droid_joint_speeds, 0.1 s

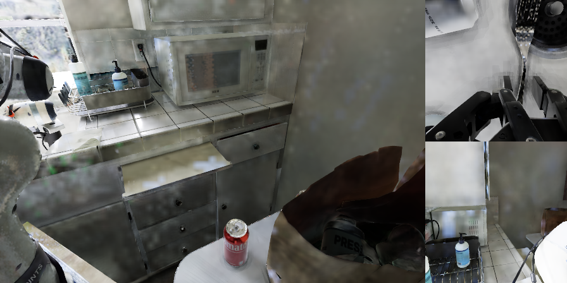R joints 51 67 12 -65 -15 130 111, 385 644 23, -1 1 -100, 72 70 0, 30. Camera 1 -410 576, 76 42 -50, 47 -88 -3

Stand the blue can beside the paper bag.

[0.19, -0.47, -0.12, -0.26, -0.17, -0.31, 0.20, 0.20]
